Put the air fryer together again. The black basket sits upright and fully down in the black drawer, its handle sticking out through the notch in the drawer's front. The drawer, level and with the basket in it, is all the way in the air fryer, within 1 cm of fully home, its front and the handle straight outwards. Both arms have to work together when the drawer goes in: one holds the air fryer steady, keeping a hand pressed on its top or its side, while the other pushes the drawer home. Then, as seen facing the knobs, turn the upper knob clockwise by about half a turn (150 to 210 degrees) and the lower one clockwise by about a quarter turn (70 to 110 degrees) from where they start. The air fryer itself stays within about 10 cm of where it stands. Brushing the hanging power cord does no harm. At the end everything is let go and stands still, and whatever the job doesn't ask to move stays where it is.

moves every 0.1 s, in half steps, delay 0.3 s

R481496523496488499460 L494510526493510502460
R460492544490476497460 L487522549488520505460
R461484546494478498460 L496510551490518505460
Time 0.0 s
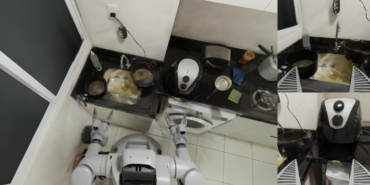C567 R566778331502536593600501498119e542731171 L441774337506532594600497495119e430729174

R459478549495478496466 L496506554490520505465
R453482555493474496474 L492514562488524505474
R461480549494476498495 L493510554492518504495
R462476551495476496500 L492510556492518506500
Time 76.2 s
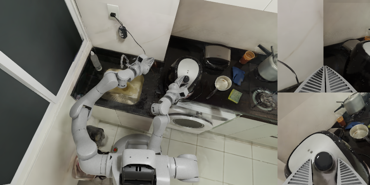C567 R583749381559534574547560435057e514763248 L527736416558541570578499437000e409721316

R499492483495494490500
R496480468490486481500
R493490471488480474500
R496504480489478470500
R493514486487476468500e540522447
R496518486487476468500e540518447
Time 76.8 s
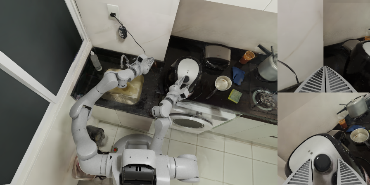C567 R583747377558532575555553435057e517765245 L527736416558541570578499437000e409721316

R496520483488476471500
R496520483487476468500
R494520485487476468500
R492520485489476470500
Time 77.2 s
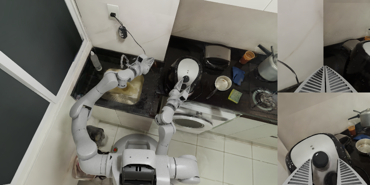C567 R582748375551526582574535443057e526769236 L527736416558541570578499437000e409721316

R490520487489476470500
R489520488487474468500e570504455
R489520491486474470500e572500461
R493520489486476470500
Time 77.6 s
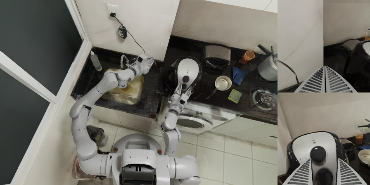C567 R582751372544522587587514453057e540773227 L527736416558541570578499437000e409721316

R491518492487476468500
R488518492489476470500
R490518494486476470500
R492514494486476470500
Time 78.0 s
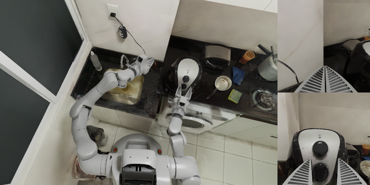C567 R582753370534520592594491468057e555773220 L527736416558541570578499437000e409721316

R492516494487476468500
R490520494489476470500
R491518495489476470500
R493520496486476470500
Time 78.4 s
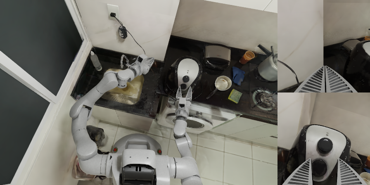C567 R582755370525521594594471482057e569771216 L527736416558541570578499437000e409721316

R493520496486476470500
R493520496487476468500
R491518495490486481500
R491518495490486481500
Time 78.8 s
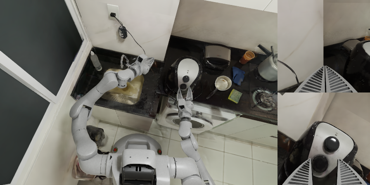C567 R581758369513525596586449501057e587763212 L527736416558541570578499437000e409721316

R494518495489480475500
R494514495491484482500
R490516494494494495500
R494510498
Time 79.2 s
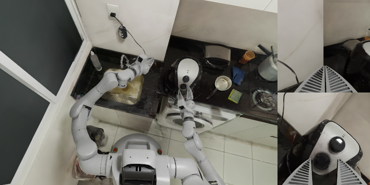C567 R581759369507528596576436514057e597756211 L527736416558541570578499437000e409721316

R494508498
R494506498
R494506498
R496504499
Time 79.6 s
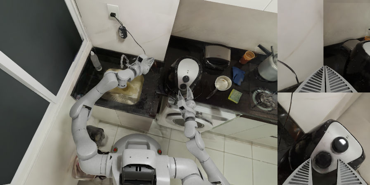C567 R581761369504531595571432518057e601752210 L527736416558541570578499437000e409721316

R497502500
R497502500
hold
hold
